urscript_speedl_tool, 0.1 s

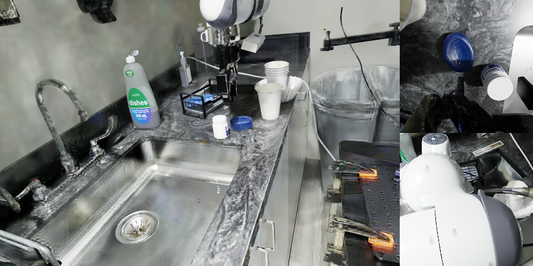R 49 309 783, 0 100 -2, -35 -2 -94, 67. Camera 428, -7 47 88, 99 15 0

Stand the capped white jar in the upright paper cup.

speedl(in_tool([-0.038, 0.043, 0.012, 0.00, 0.00, 0.00]), a=5)
rq_move(61)
